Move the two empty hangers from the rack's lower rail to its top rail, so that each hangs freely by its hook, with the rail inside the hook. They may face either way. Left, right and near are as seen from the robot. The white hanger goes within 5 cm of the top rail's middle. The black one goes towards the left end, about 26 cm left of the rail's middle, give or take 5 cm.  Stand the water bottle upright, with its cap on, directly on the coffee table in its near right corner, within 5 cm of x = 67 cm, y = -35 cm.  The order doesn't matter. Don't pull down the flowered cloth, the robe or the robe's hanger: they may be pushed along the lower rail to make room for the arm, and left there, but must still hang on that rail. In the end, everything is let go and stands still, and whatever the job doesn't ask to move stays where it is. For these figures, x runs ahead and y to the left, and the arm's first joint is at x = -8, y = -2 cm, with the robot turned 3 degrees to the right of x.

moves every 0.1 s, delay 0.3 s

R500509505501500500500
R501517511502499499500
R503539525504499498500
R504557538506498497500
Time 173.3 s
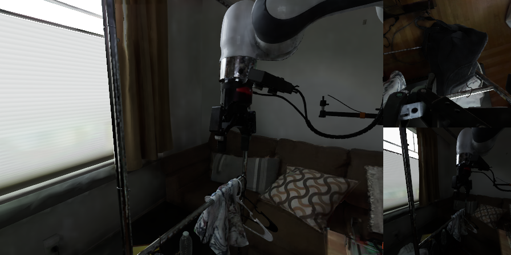C511 R522541359496598481424485437085e638471332

R507573550507497496500
R510580555508497496500
R513582557508496496500
R515581557508496497500
R519578557507496497500
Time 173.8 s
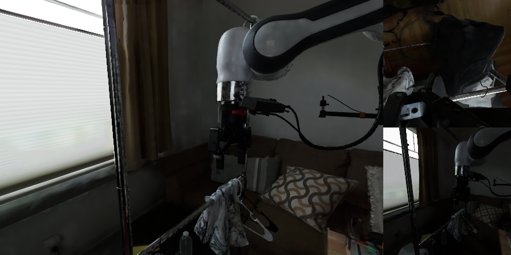C511 R523560371500599488424492436085e633470335

R521576558507496497500
R525574559506496498500
R527573560506496498500
R531571560505496499495
R535569561505496499495
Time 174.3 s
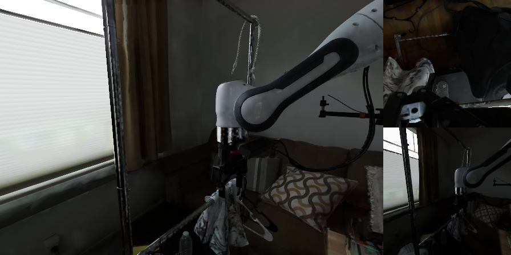C511 R530589392505600497426502433085e622470344

R540565561504496500488
R544562561504495500492
R550556561503495501484
R555552560502495502491
R562544559500496503484
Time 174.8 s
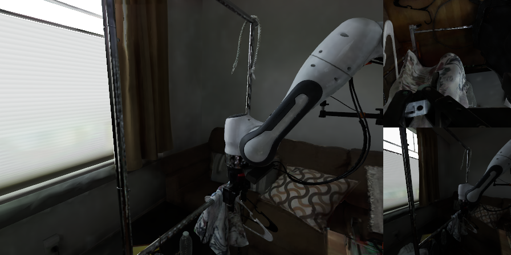C511 R544615414506600503428507431071e612473358

R566539558499496504491
R571531555499496505481
R574525553498496507487
R575528546501496509480
R574533540503496511487
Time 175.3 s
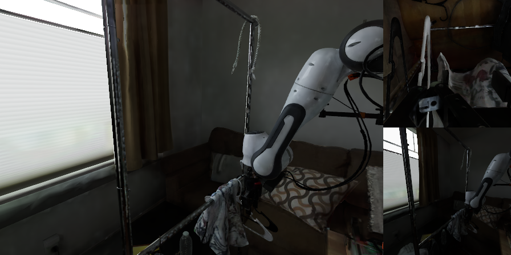C511 R567632436503600503431504428052e609479374

R562541525508496513490
R551547511511496514500
R532541501511496512500
R518533496509497509500
R505519498506498506500
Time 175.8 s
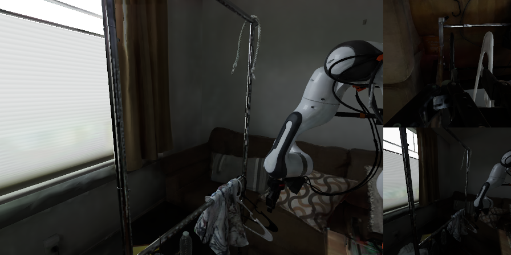C511 R595644450490599508433499426032e620485389

R497507500504498504500
R495499502503498502500
R496496503502498501500
R499495503
R501496503
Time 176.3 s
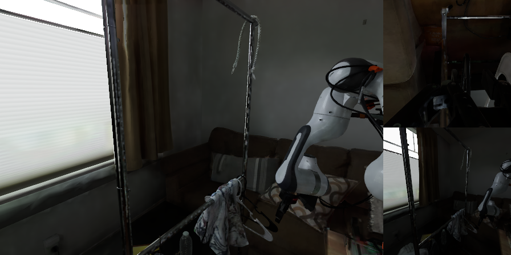C511 R599653449482597514434498425032e633493401

R502496502
R502497501
R502498500
hold
hold
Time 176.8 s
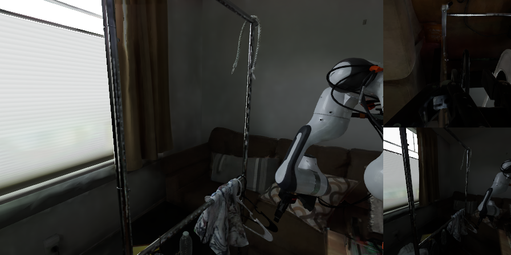C511 R599653449481597515435499424032e633494401

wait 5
R498510500
R495522502
R491538504
R488552506
R488555509
R489553510
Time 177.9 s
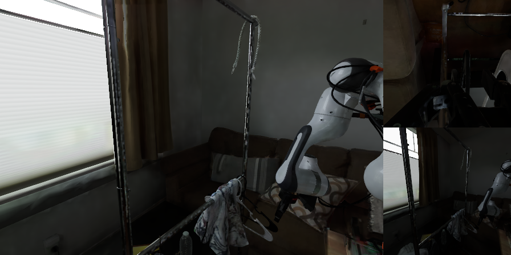C511 R599654449481597515436500423032e633496403

R493540510
R497529509
R499519508501501499493
R500514507501501499493
R500513506501500499489
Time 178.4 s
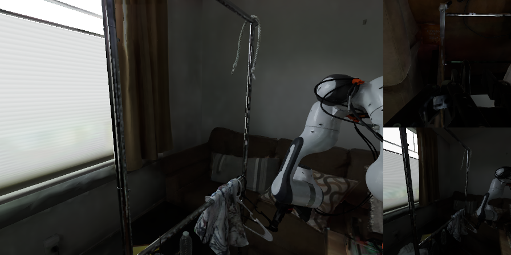C511 R595666449481597515435499424032e631505411

R500513504500500499494
R500512503500500499477
R500510502500501500481
R500507502500501500485
R500505502500501500494
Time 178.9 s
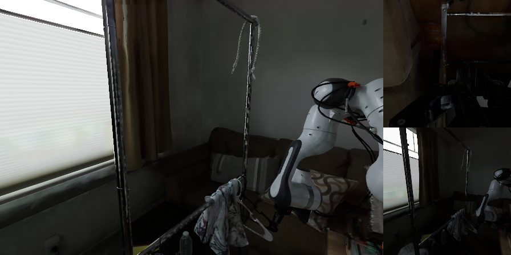C511 R595668451481597515435500424015e630508413

R500498500499500500494
R501491500499500500494
R501479499
R501467499
R501463498
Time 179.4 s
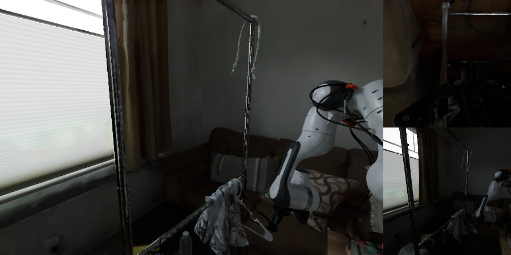C511 R595669452481597516435500424006e630508413

R500463494
R501471490
R501479488497501500494
R502485488497502500494
R501488489497502501494
R501489490497502501494
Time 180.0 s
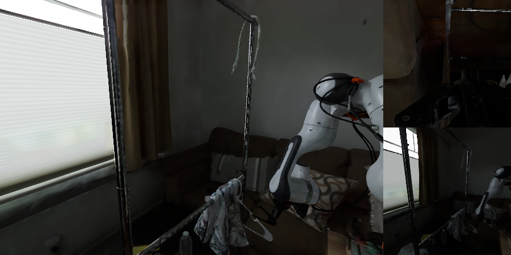C511 R595662454482597517436502423006e629503409

R501489491497502501494
R501490493
R501492495
R501495497
R500498498
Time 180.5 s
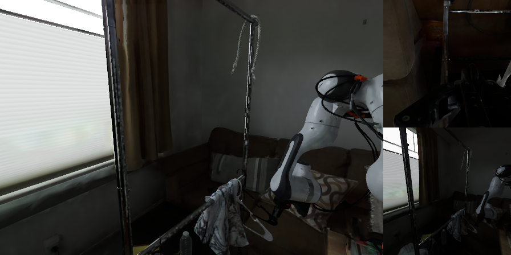C511 R595660452481597516435500424006e630501408

hold
R499502501
R499502502
R499502502
R499502502
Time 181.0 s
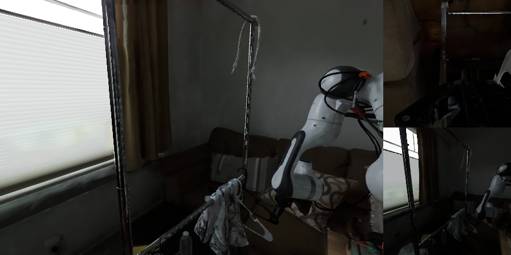C511 R595658451481597515435499424006e630499406

R499502502
R499502502
R499502502
R499502502
R499502502
R499502502
R499503502
R499503501
R499503500
R500502500
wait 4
R507494494499499498494
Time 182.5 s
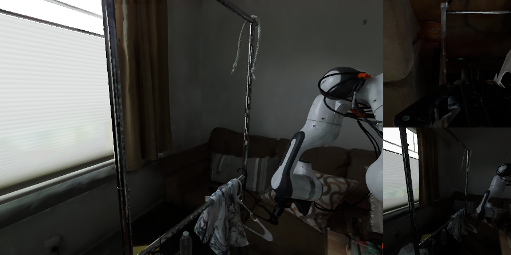C511 R595659451481597515434499424006e630498405

R514489488498499496494
R528476474494499491494
R542463461491499487494
R549448453489499484494
R549436449488500484494
R542419451487501483494
R534407454487502483494
R527396457486502483494e529448379
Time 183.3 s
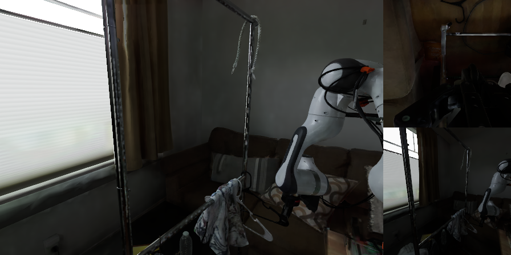C511 R609653442495600503436499423006e625489393

R524391459486502483494
R523390463488502484494
R524392468489502485494
R522393473490501486494
R520395477491501487494
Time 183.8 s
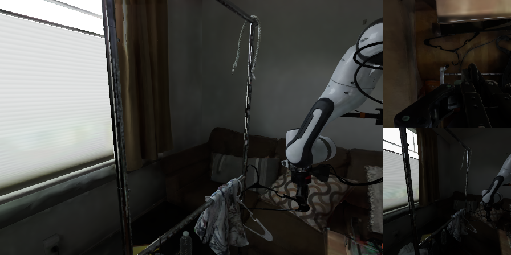C511 R620620429518597483436498423006e626473362

R516396482493501488494
R514397485494500489494
R511398489496500492494
R508398492497500494494
R495401488500499498494
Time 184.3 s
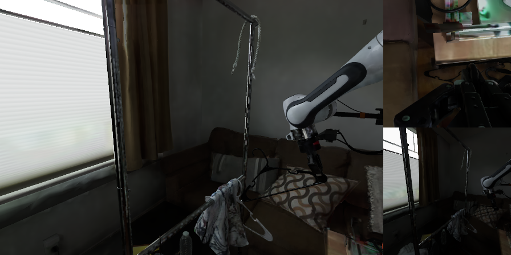C511 R627582422532590470435498424006e635470337

R483404483502497501494e517507472
R463416471505496505494e521510466
R448426460507496508494
R437437452509496510494
R433444447510497511494
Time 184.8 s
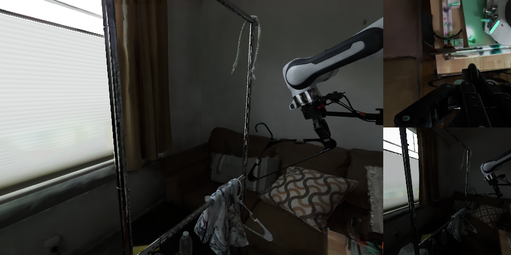C511 R625547417535589470435500424006e640472326

R432448445510497512494
R433449445510498512494
R434449446510498512494
R434448447509498512494
R434448448508498512494
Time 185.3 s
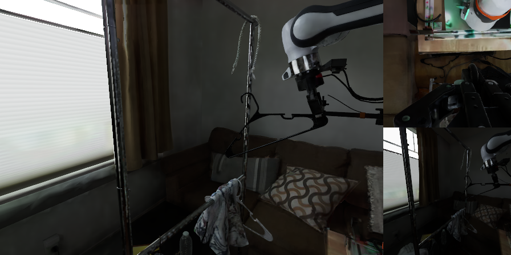C511 R600525400524596483440501420006e646477315

R433447448508498512494
R433447449507499511494
R433446449507499511494e495495507
R434446449506499511494e491493512
R432445449505498511494
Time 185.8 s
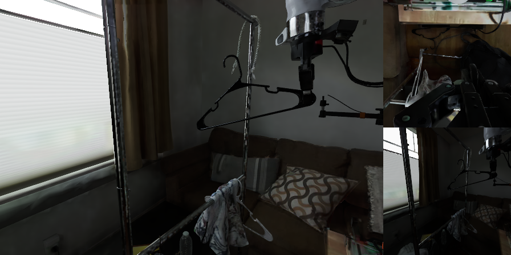C511 R574507381509600497444503417006e649480309

R431444451504498512494
R428444453504498512494
R426443454504498512494
R425442455504498512494
R424445461503498512494
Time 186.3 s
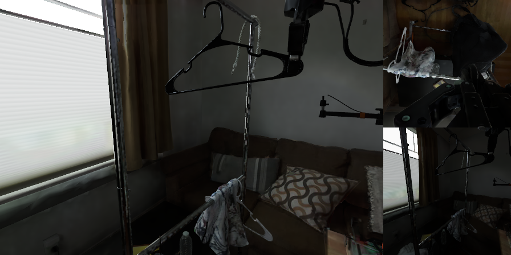C511 R551488360494600507446503416006e645478311

R424448468503498511494
R427459488501498509494
R430468505500499506494
R437482521499500504494
R441491529498501503494
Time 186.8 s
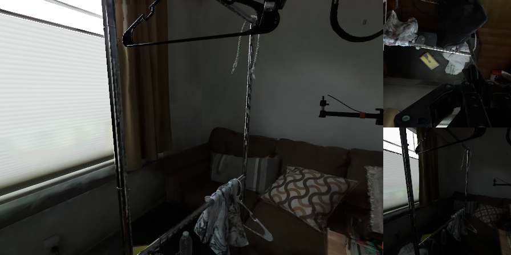C511 R527471343480597514449502414006e634474319

R456505525497501502494
R469515518498501502494
R483519510
R492521504
R498516501
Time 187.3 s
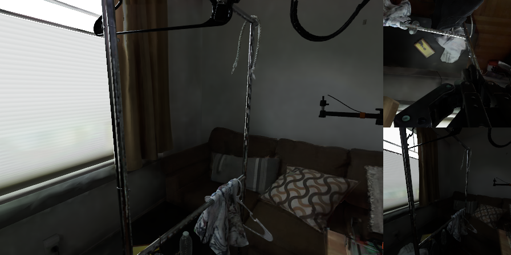C511 R508470350478597512450500413006e621471330

R501510500
R502505501
R502503502
R501502502
R500502503
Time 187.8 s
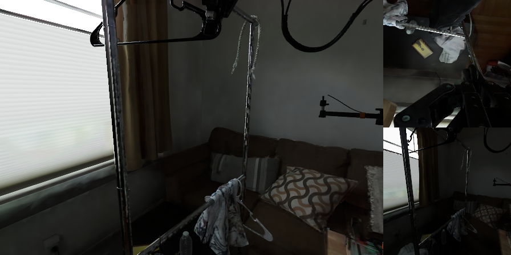C511 R506475351479597513449500414006e621471330

R501502502
R501502501
hold
hold
hold
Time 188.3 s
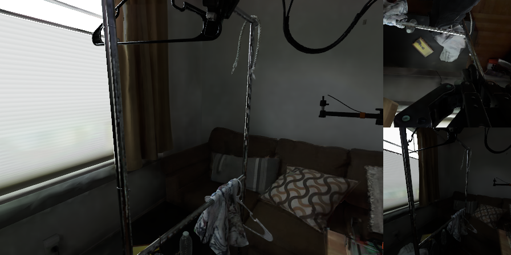C511 R506475351477596513449500414006e622471328

hold
hold
hold
R499500500499499500526
R499500500499499500526
R499500500499500500524
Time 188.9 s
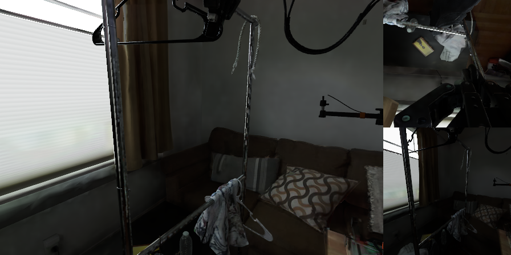C511 R507475351477596514449500414006e623472327

R499501500500500500515
R507502495500500500506
R516503489
R535507480
R551510473
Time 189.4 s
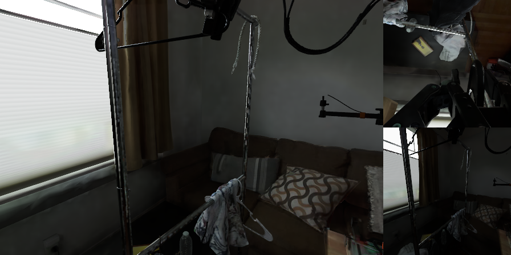C511 R507475351477596513449500414032e625472326

R566527478501503497500
R576543485501505494500
R578563501500507492500
R576576513498508491500
R570584525497507492500
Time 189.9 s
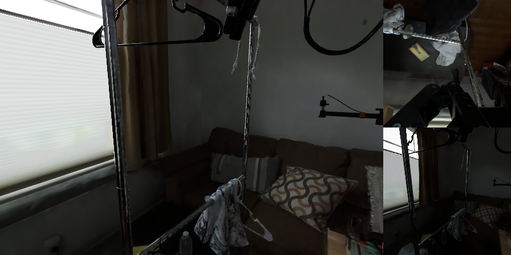C511 R520479343478597511449498414032e635475317

R564587531497507493500
R556587537497506495500
R551587539498505495500e539527480
R546586542498504496500e533523485
R544584545498504496500
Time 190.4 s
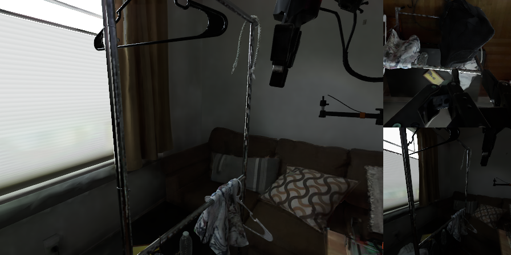C511 R544505352490599508442501418032e652483305

R541582549499504496500
R539580551500503495500
R536579553500503495500
R535577556500502495500
R533576559499502495500
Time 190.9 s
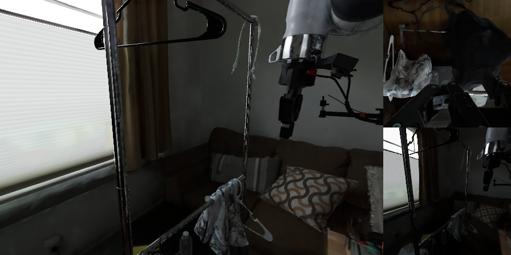C511 R558536369494600502437497422032e659488302

R530574561499502495500
R527574562498502495500
R525574563498502494500
R523574564497501494500
R521574566496501493500
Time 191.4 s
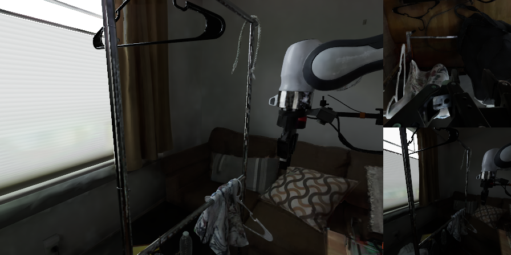C511 R569564390496600499434497425032e655484306

R519574567496501494500
R518575568495500494500
R517579566495500494500
R515581565496500495500
R511585561498500496500
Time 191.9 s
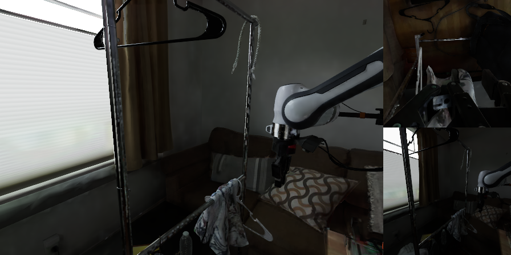C511 R578591412498600497431496428032e639474325

R509590557500500498500
R507596547502500500500
R505600538504500501500
R501594525506501503500
R497588515507501505500
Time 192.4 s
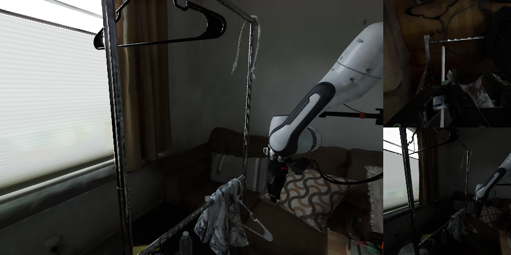C511 R585620431499600497429497430032e622473358

R492567507506500505500
R489550503504500504500
R487529504502499503500
R486515505501499503500
R486506505
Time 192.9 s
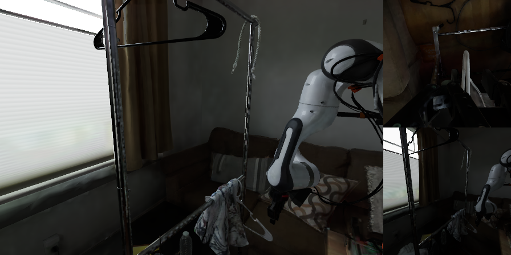C511 R589649435495600507427501432032e611484386

R487502504
R488502503
R488502502
R490502502
R494503501
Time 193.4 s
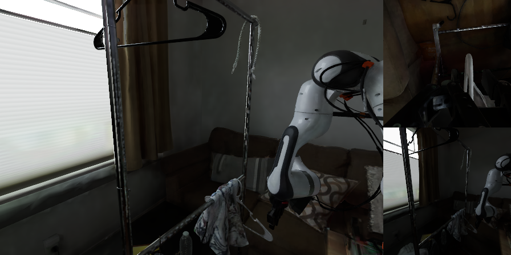C511 R588652436494599508426501432032e610488392

R498503500
R500502499
hold
hold
hold
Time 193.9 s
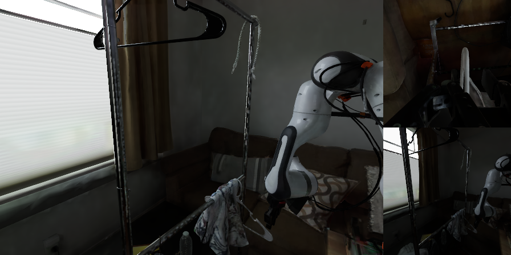C511 R585652437492599508427500432032e610489393

hold
R499510500
R498521501
R497536502
R496548504
R496548505
R496544506
R497530506
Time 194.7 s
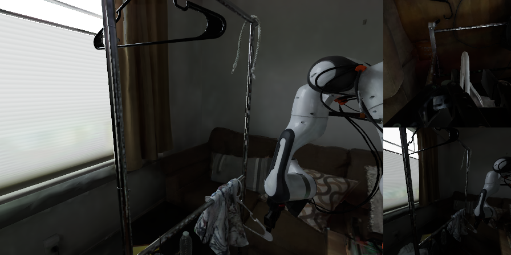C511 R585658436493600506427499432032e609494397

R497517506
R498508506502499500493
R499503505502499499493
R500501504502499499489
R501501502502499499494
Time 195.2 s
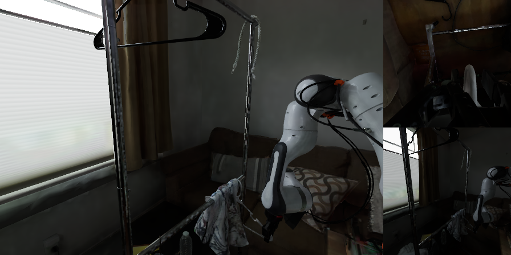C511 R584669437492600505427498432030e607504406

R501501501502499499477
R502502501502499499481
R502502501502499499485
R501502501501500499494
R501495500501500500494
